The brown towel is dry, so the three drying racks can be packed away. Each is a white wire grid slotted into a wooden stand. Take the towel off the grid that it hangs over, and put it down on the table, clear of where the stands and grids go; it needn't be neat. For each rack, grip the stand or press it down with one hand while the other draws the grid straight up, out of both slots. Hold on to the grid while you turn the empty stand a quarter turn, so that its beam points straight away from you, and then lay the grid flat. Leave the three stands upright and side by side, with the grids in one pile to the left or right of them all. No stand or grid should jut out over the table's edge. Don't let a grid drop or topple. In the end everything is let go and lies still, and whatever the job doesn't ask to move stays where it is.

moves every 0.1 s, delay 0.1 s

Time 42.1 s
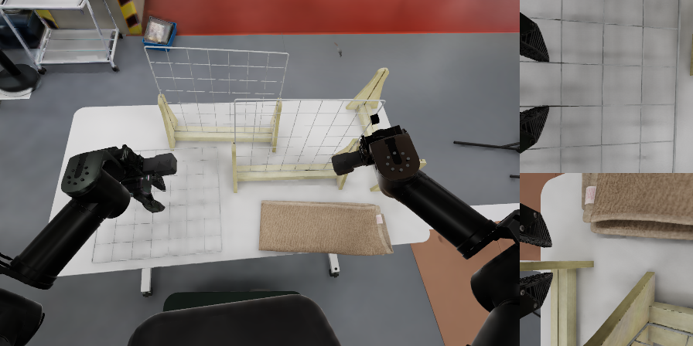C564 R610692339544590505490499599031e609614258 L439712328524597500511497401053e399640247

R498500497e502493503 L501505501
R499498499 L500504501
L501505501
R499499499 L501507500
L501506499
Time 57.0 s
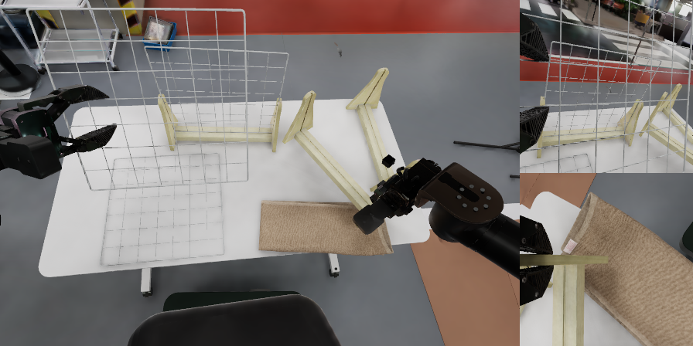C564 R596682313522597513443501582012e626594234 L432619339549549572507581441054e387638224

R493498519501508500490 L484520494495500500490
R493499521502508500490e490517517 L484521495495500500490
R492502526502511500490e486522522 L483528493493500499490
R487505529501513501490 L479533492491500499490
R492502521501509500490 L487523494494500499490
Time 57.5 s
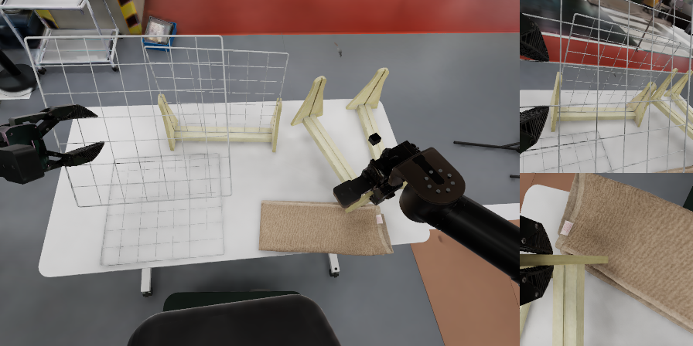C564 R592685323524597509459501591012e620603245 L423631336549556566508573432054e387639219

R494502522502509500490 L487523495494500499490
R495506525502512500490 L486529493493501499490
R491508529501512501490 L482535492491500499490
R494504520501508500490 L488523494494500500490
R497503517502507500490 L490522494495500500490
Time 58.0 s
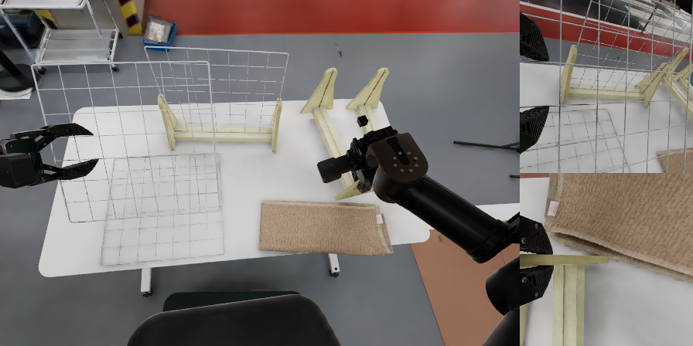C564 R588690333525597505475501597012e611610256 L415644334550563560508565425054e386638216

R498505517501508500490 L489524494494500499490
R498505517501507500490 L489525494493500499490
R498503515501506500490e489498513 L492520494495501500490
R499502512501505500490e492496511 L495517495496501500490
R500500510502503500490 L496514496496500499490
